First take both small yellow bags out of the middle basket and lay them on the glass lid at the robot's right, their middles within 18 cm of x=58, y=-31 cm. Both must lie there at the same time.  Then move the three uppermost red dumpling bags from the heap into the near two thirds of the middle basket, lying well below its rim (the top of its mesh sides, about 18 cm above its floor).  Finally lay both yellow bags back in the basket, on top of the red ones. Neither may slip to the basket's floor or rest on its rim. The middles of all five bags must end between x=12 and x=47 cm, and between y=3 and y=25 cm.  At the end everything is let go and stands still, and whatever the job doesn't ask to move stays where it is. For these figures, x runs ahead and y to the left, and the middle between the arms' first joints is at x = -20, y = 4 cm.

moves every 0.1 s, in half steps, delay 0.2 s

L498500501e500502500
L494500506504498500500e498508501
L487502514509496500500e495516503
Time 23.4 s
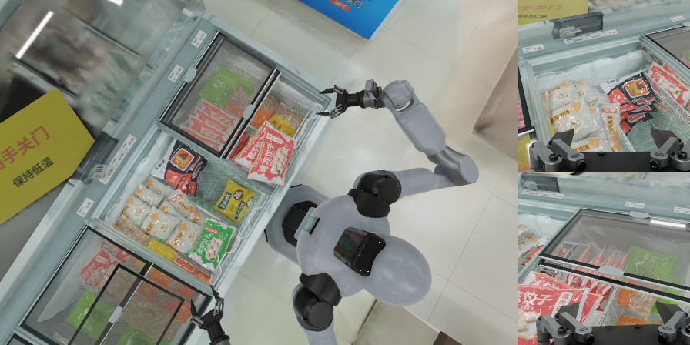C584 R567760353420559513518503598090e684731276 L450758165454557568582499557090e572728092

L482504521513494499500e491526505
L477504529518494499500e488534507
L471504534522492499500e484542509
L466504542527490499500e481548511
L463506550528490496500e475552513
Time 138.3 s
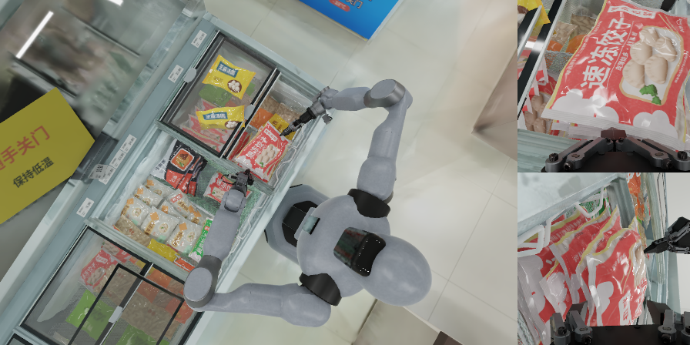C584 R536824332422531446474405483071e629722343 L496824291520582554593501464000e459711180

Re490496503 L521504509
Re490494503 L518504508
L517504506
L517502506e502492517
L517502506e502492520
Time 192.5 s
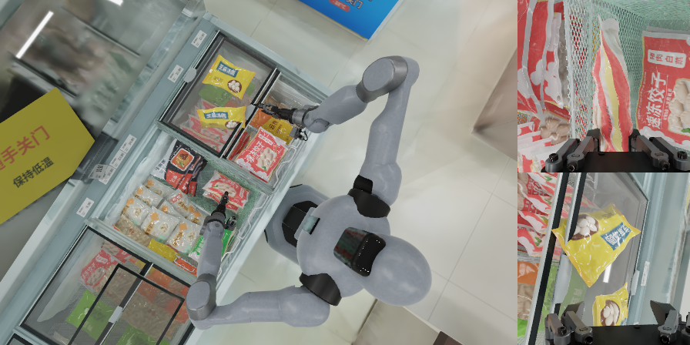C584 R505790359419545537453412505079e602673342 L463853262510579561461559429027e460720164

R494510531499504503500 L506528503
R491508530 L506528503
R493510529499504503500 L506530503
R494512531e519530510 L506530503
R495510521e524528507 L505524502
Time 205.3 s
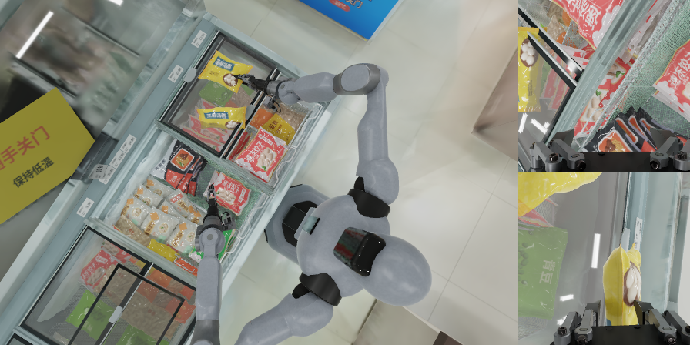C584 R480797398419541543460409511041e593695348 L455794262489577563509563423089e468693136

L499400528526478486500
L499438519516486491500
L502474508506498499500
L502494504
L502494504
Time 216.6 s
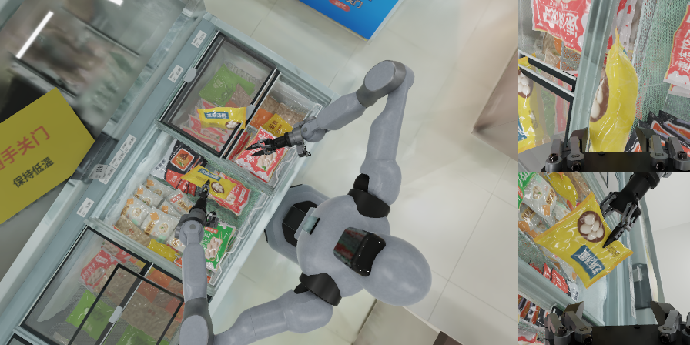C584 R495785304407527475469406514079e611690346 L447806270506576565473564428057e462696151

R519496526522496506500 L496530484494512506490
R514496522519496506500 L501532490496508502490
R513498520515496503500 L503536496498504501490
R511496519515496503500 L505538497
R511496519514498504500e536506494 L504538495
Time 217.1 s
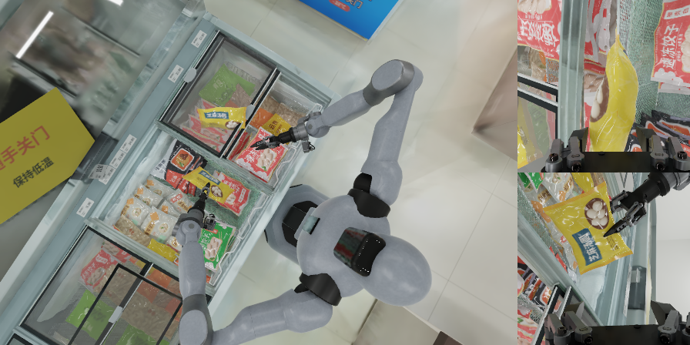C584 R500785309407528475472404497079e615688345 L445811268509578562463560429057e462697153

R511496517514496504500e540510494 L504536495497502499490
R506496515508498502500 L503526496
R503496514508500502500 L504526500
R508498510508498502500 L504532500
R508496511510498501500e533510493 L507538501
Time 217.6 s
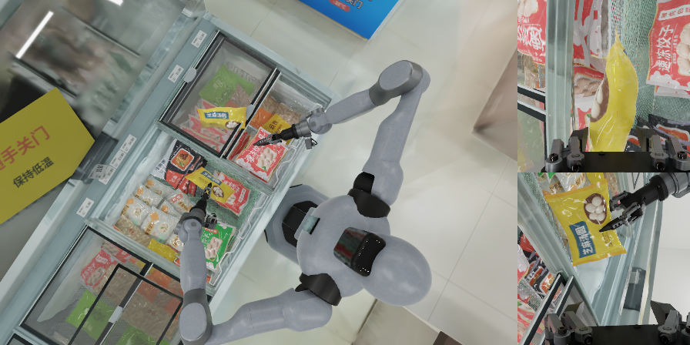C584 R503785313408529474475405484079e622688344 L446818268509579561461559429057e461700157

R508496514511498503500e539514492 L506536499
R507494512509498504500 L506536499
R507496512510498501500 L506536499
R508496514511498503500 L506536499
R506498511508498502500e524510494 L504530500
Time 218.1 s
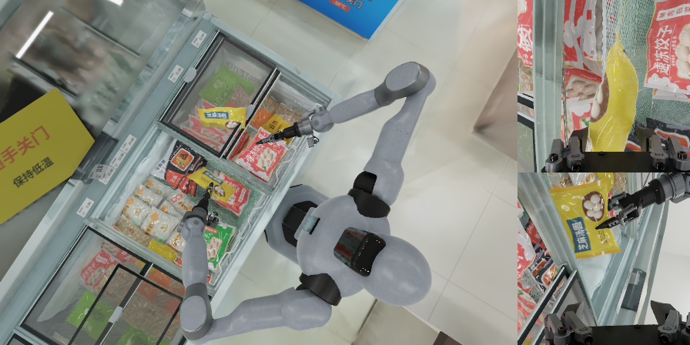C584 R505785315408530475477406475079e627689343 L447826269510579561461559430057e460704160

R506498511505498502500e527514494 L504530500
R504494511506498503500 L504532500
R504496511508498502500 L506536499
R505498509508498502500 L506536499
R505498509508498502500 L507536501
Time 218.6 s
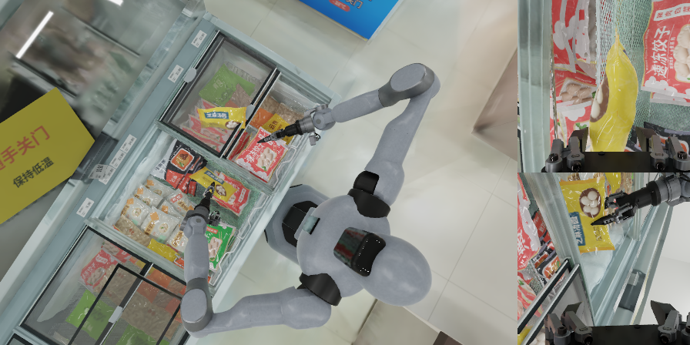C584 R507785317408530475479408468079e630689342 L448832270510579561461559429057e459708163

R506498511508498502500 L505536502e499514523
R506496511508498502500 L505534502
R505496509507498501500 L505536497
R503498505 L504536495
R500498504 L505538497
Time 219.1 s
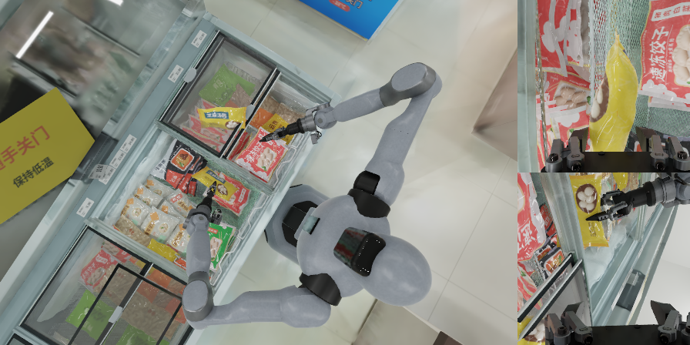C584 R509785319408530475481410462079e630688341 L448839271510579561461559430057e459712168

R499498503 L504536498
L505536497
L505536497
L504536500
R499498503501500502500 L504536500
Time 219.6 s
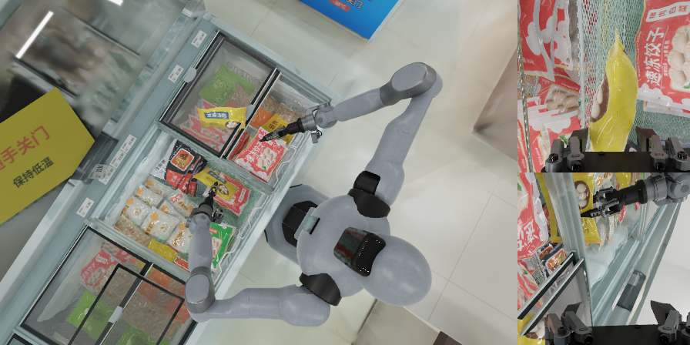C584 R509785319408531475481410460079e630687341 L449846271510579561461559429057e459717171

L504534500
L504534500
L504534500
L504534500
L504534500
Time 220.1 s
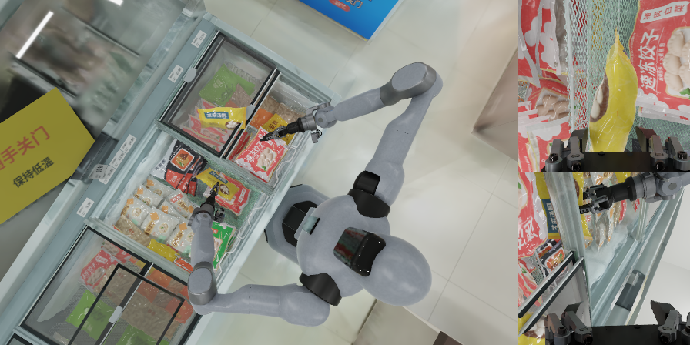C584 R509785320408531475481410460079e630687341 L450854272510579561461559429057e460722174

L504532500
L503532501
L503534501
Re491492500 L504534500
Re491492500 L504534500
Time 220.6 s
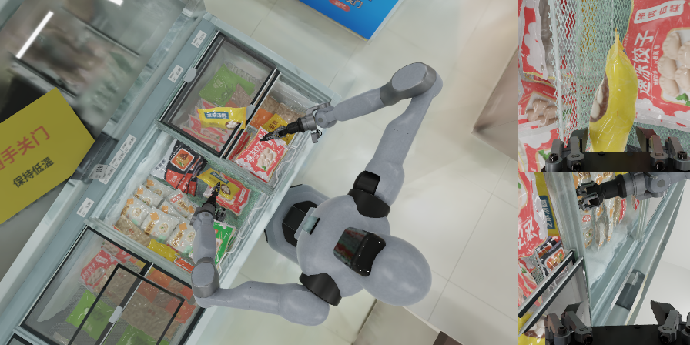C584 R509785320408530475481410460079e630687341 L450862272510579561461559429057e462729177

L504534500
L504532503
L504534500
L504534500
L504534500
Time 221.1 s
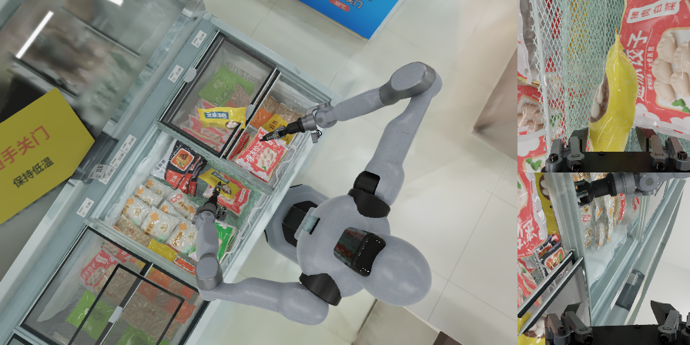C584 R509785320408530475481410460079e629686341 L451869273510579561461559429057e464735181

L505534502
L504526500
L504522500
L503520501
L503512501500500500533
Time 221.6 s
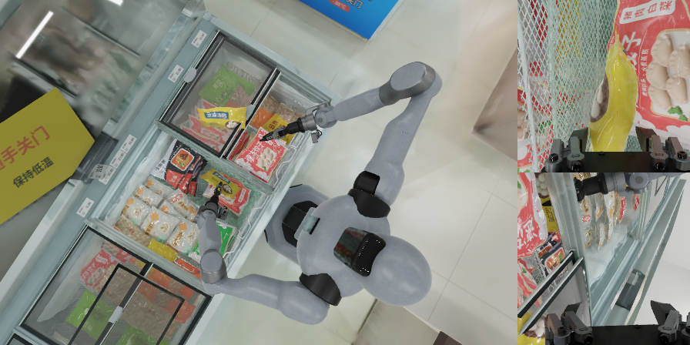C584 R509785320408530475481410460079e629686341 L451876273510579561461559429057e466740184

L500504500501500502533
L498498501501500502529
L499500498498500501511
L498502496
L496504493497498504500
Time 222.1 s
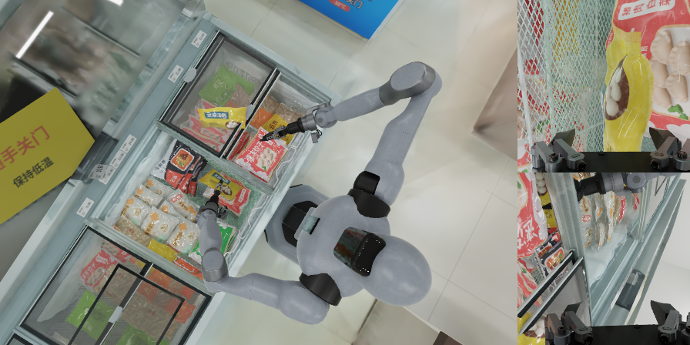C584 R509785320408530475481410460079e629686341 L450877274509578561461559430088e467742184

L492510486494496506500
L493516479490498508500
L495520478490498508500
L496520477492498507500
L497518479492500507500
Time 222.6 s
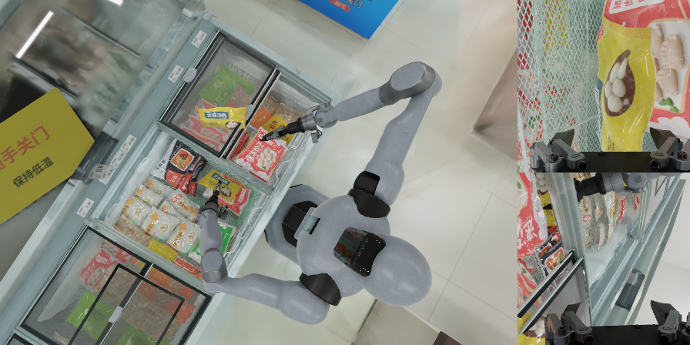C584 R509785320408530475481410460079e629686341 L448878272503581559459555427089e467741184

L499518478492500507500e499496507
L498516480492498507500
L503514485493500504500
L504512486494502501500
L501514486492500502500
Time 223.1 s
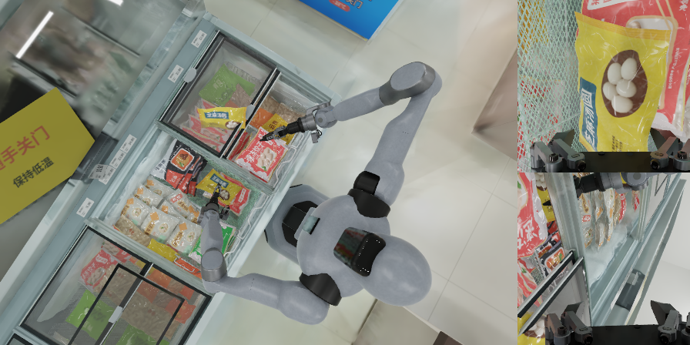C584 R509785320408530475481410460079e629686341 L445881269497584554458548423089e466740185

L499514485493500504500
L499512487493500504500
L501512486492500502500
L501510490493502504500
L500510488493502504500
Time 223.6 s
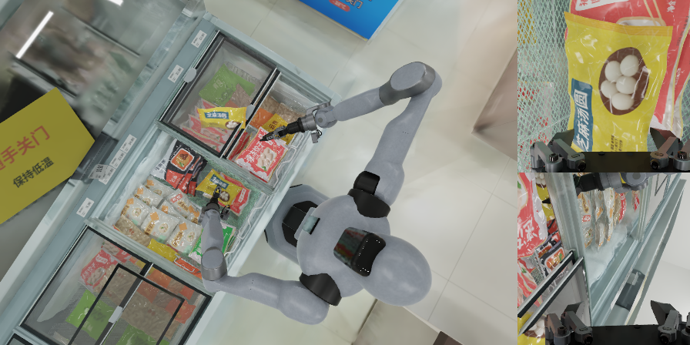C584 R509785320408530475481410460079e629686341 L444883266494586550457543421089e466740186

L501512486494500501500
L501512486494500501500
L501514486493500504500
L499512487493500504500
L502512487492502502500
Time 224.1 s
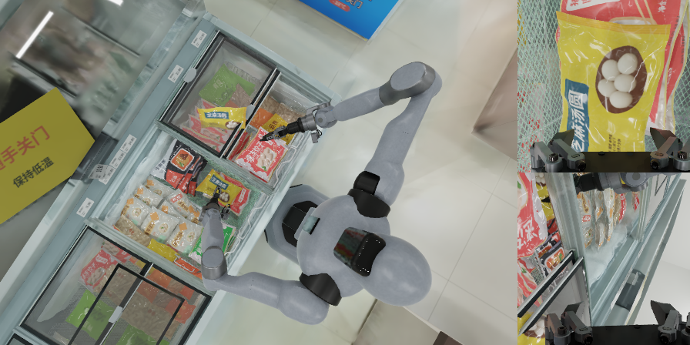C584 R509785320408530475481410460079e629686341 L443884265492588547456539419089e466740187

L502512487492502502500
L501510490
L501506490
L501506493
L501506493
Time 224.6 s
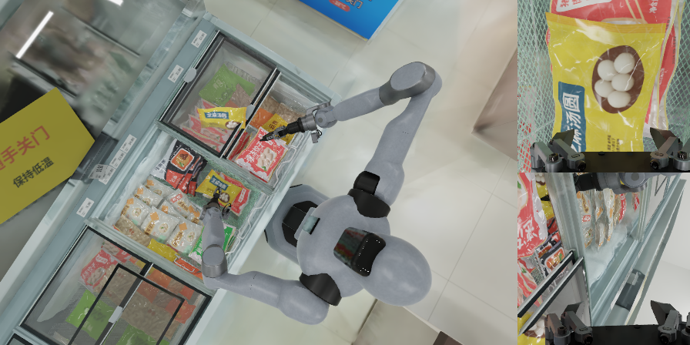C584 R509785320408530475481410460079e629686341 L443885264491590544455535418089e467740188

L502506492
L502506492
L503504494
L503504496
L504502498
hold
L504462500
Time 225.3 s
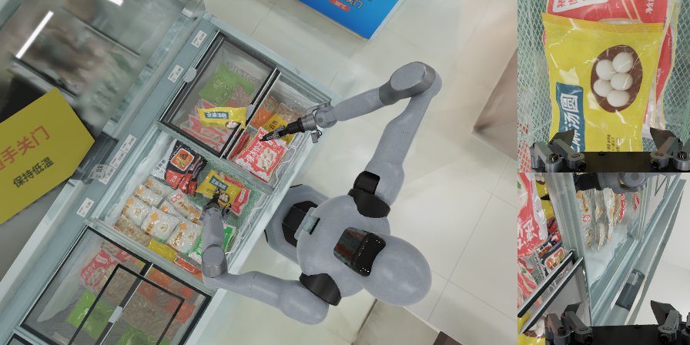C584 R509785320408530475481410460079e629686341 L443886263490590543454534418089e466738188

L505422502
L499396503504496500500
L500394500504494498500
L508406498503486489477
L508410510506480485477
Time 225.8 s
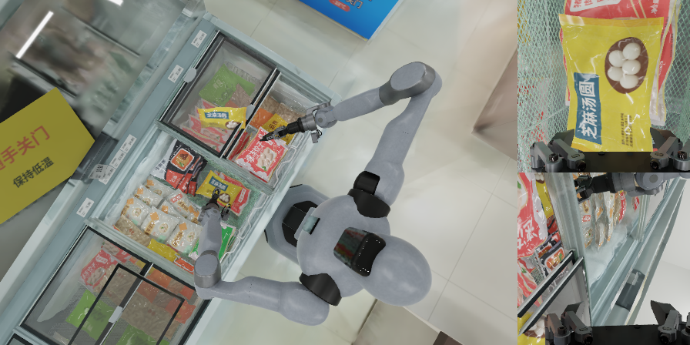C584 R509785320408530475481410460079e629686341 L443871262490590543456534417089e462728183

L506418515505474484483
L507422521505468479495e494456473
L507422526506468478500
L504422523506468481500
L505424522506468481500
